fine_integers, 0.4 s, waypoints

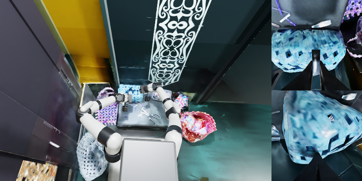R 576 28 113, 26 58 -77, -41 79 45, 0. L 477 142 133, 46 3 -89, -2 100 2, 12. Camera -149 21 1340, 51 3 -86, 6 -100 0
57633,2806,11263,-4614,26026,7795,0,47713,14243,13276,-168,26591,344,1227

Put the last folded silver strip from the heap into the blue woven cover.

57634,2805,11272,-4617,26027,7804,0,51809,13572,16079,-624,22875,441,803
